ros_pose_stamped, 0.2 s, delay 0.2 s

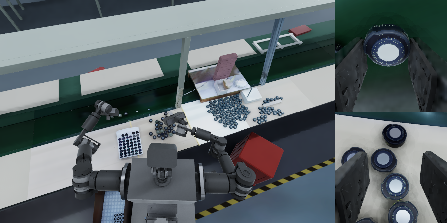R 555 -28 59, 57 31 -76, 49 -87 1, 37. L 565 452 30, 24 0 -97, 2 100 0, 29. Camera -134 -15 1278, 52 0 -86, 2 -100 1
right_pose: {position: {x: 0.5551, y: -0.0277, z: 0.0591}, orientation: {x: -0.908, y: -0.240, z: -0.334, w: 0.084}}
right_gripper: {position: 0.0371}
left_pose: {position: {x: 0.5647, y: 0.4521, z: 0.0295}, orientation: {x: 0.011, y: 0.993, z: 0.000, w: 0.122}}
left_gripper: {position: 0.0293}

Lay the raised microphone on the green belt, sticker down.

right_pose: {position: {x: 0.5551, y: -0.0278, z: 0.0588}, orientation: {x: -0.908, y: -0.239, z: -0.334, w: 0.083}}
right_gripper: {position: 0.0365}
left_pose: {position: {x: 0.5652, y: 0.4519, z: 0.0189}, orientation: {x: 0.013, y: 0.992, z: -0.002, w: 0.122}}
left_gripper: {position: 0.0180}
